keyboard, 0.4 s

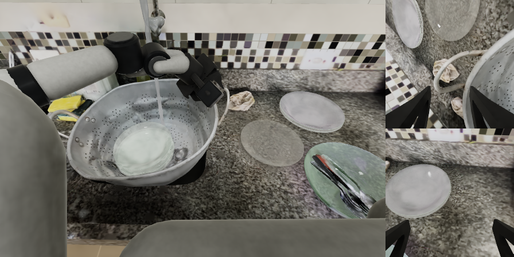R 575 293 362, -8 47 88, 100 0 9, 89. L 59 303 434, 63 74 25, -68 68 -28, 43. Base. Camera 509, 0 72 70, 100 0 0

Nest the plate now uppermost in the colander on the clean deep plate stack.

L> a56 f6 s6 j2 z2
